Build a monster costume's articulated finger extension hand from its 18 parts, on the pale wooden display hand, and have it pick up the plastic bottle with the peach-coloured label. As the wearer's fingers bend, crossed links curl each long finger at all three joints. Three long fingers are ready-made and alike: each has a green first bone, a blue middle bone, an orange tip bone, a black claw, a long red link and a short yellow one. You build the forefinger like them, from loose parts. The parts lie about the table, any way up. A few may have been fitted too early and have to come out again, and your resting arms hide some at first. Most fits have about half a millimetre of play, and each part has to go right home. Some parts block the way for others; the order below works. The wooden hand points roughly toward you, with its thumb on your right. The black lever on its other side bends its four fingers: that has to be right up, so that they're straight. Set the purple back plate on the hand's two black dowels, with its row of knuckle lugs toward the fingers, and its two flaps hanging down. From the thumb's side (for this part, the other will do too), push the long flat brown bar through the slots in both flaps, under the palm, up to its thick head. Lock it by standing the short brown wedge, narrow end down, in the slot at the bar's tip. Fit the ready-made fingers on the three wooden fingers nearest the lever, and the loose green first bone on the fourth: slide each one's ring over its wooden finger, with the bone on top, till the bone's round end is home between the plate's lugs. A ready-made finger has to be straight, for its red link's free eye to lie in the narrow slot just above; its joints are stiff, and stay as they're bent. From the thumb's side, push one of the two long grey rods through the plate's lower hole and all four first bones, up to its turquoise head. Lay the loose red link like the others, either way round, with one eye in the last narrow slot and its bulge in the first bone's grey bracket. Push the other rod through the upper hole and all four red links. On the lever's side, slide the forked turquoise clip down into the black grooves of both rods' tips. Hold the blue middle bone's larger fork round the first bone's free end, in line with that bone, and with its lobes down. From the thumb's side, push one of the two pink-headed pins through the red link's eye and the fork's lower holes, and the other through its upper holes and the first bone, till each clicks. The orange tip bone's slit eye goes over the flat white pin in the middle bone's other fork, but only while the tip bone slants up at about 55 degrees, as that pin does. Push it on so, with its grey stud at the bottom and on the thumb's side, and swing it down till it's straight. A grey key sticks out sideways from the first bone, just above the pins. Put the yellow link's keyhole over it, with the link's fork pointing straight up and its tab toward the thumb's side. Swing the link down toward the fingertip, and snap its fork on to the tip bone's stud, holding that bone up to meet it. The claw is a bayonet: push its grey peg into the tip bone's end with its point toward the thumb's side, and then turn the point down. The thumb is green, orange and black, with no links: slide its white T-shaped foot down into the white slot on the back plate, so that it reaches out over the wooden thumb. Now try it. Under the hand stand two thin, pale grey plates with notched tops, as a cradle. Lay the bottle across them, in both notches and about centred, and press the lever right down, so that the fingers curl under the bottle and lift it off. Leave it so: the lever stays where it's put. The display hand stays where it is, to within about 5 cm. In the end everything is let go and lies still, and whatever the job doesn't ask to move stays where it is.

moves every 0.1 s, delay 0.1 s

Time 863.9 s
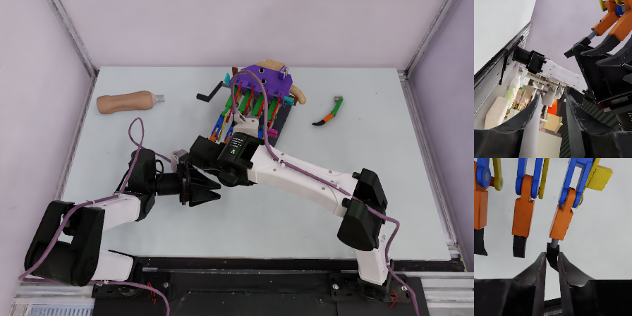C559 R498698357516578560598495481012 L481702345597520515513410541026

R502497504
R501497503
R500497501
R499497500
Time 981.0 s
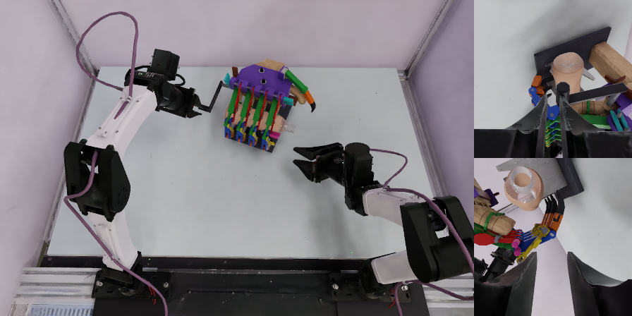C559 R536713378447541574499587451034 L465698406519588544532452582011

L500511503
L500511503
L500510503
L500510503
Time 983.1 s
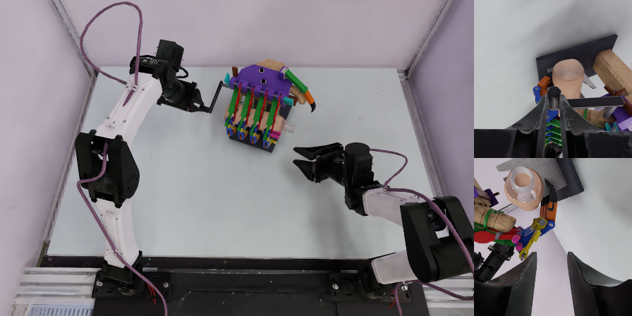C559 R536713378447541574499587451034 L465699409515591538533459585011

L504519498504501499500
L504522499506501498500
L504520499503501499500
L504522500503502498500
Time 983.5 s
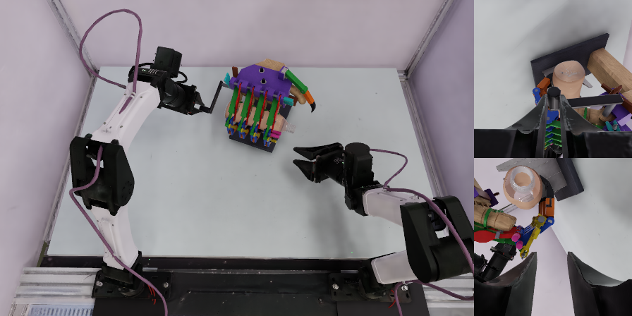C559 R536713378447541574499587451034 L466700410517588545532452582011

L505523501504502497500
L505524502507502496500
L505522502505501497500
L505520500
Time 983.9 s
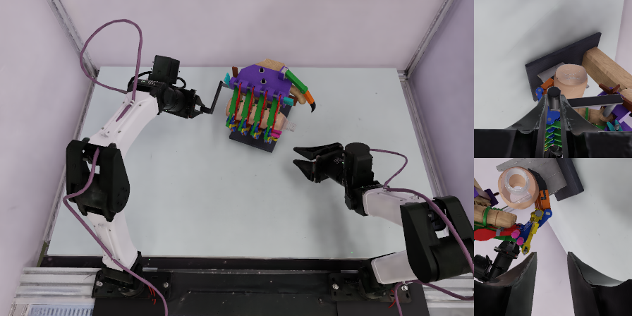C559 R536713378447541574499587451034 L466702410520583552530444577011

L504518499
L504517498
L503516498497501501500
L504515498497501501500
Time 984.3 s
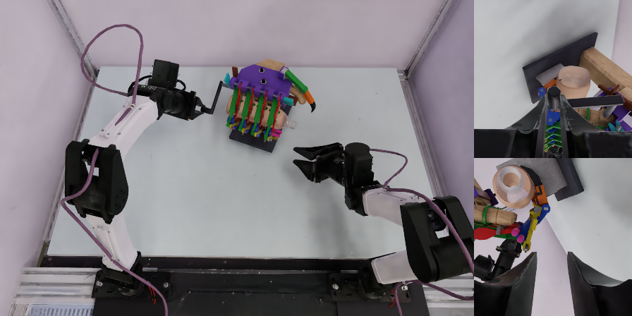C559 R536713378447541574499587451034 L466702411521581554530441575011

L503516498497501501500
L503516498497501501500
L503515498
L503515498497501501500
L503515497497501501500
L504517499497501501500
L505519500497501501500
L505521500497501501500
L505523501497501501500
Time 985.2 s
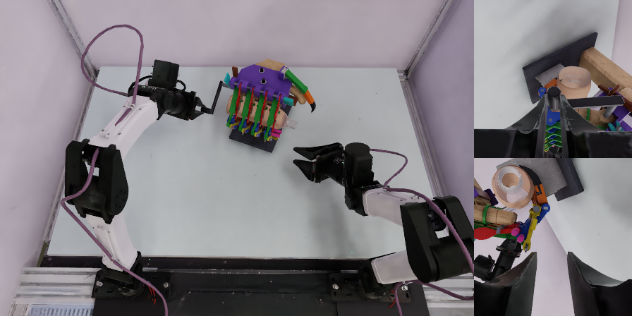C559 R536713378447541574499587451034 L466703411521581555530441575011

L504522502497501501500
L504521501497501501500
L504521501496500501500
L504521501496501501500
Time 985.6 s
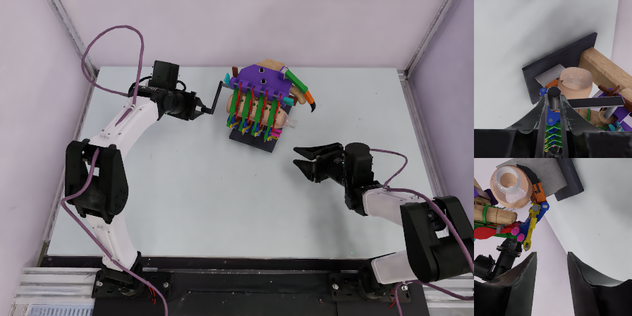C559 R536713378447541574499587451034 L466703411522581555530441575012

L504521501496501501500
L504521501497501501500
L504521501496501501500
L504521500496501501500
L504521500496501501500
L504521500496501501500
L504522501496501501500
L504524502496501501500
L505525503496501501500
L506526503496501501500
L506527503496501501500
L505527503496500501500
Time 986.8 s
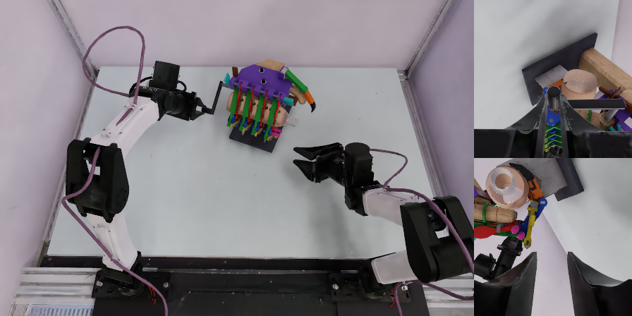C559 R536713378447541574499587451034 L466704412522581555529441575012

L505527503496500501500
L505527503496500501500
L504527503496500501500
L504527503496500501500
L504527503496500501500
L505527503496500501500
L505527503496500501500
L505527503496500501500
L503520502497500501500
L502513500498500501500
L501506499
L500500497499500500500
L498493493
L498487488
L496478481
L493469474
L492463471
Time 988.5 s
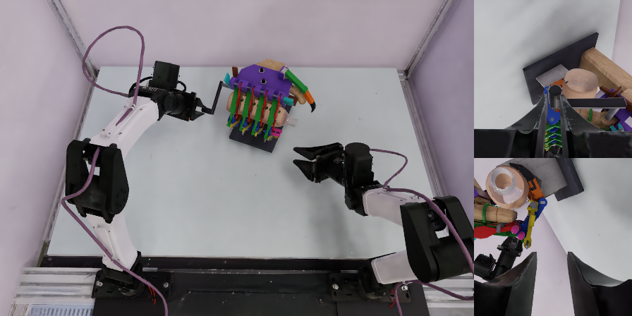C559 R536713378447541574499587451034 L466703411522581555530441575012

L491462471
L493475478
L494487484
L497494489
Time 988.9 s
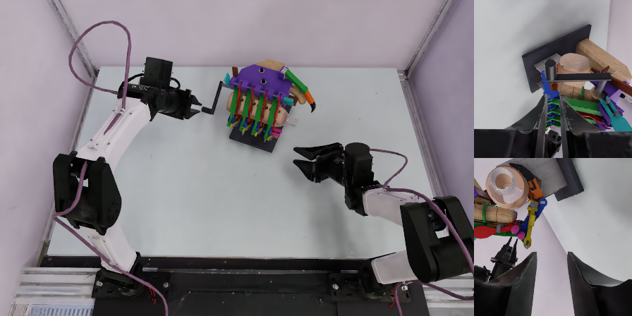C559 R536713378447541574499587451034 L464694405522580556529440574012

L498494491
L498493492
L498493493
L499492494
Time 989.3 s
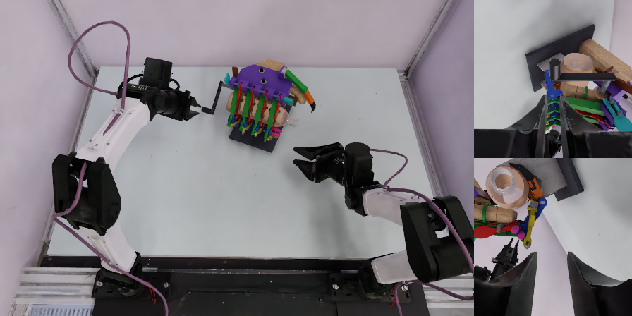C559 R536713378447541574499587451034 L464695404521581554529442576012

L499491496
L500490498
L501492500
L501495502
